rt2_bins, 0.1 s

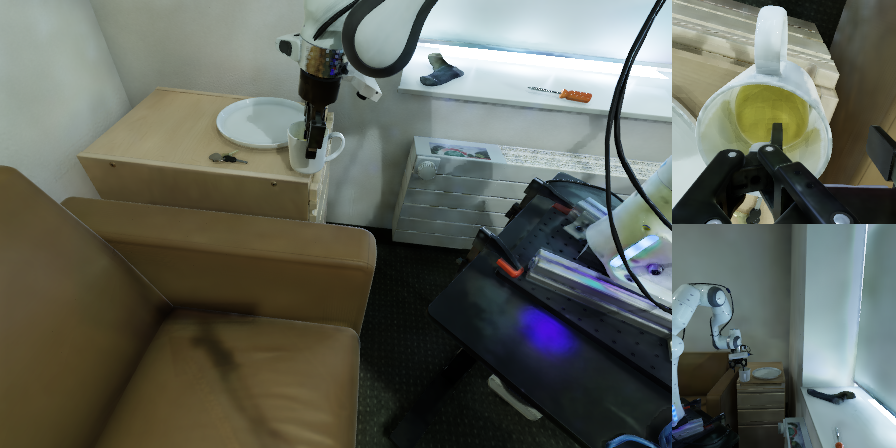R 569 235 125, 12 6 -99, -80 59 -6, 64. Camera 106 624 519, 47 -50 -72, -68 -73 6

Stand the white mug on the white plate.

0 129 128 128 128 127 128 83
